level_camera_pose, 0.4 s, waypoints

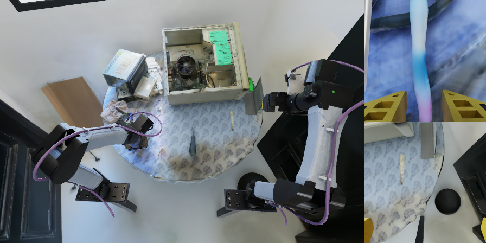R 366 565 392, 4 87 49, 100 -1 -7, 93. L -189 872 371, -5 96 26, 98 0 20, 28. Camera 886, 2 87 50, 100 -3 0
R592641348504587549600499493093 L453718343495596526598500520028

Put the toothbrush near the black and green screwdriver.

L453717343495596526598500520000
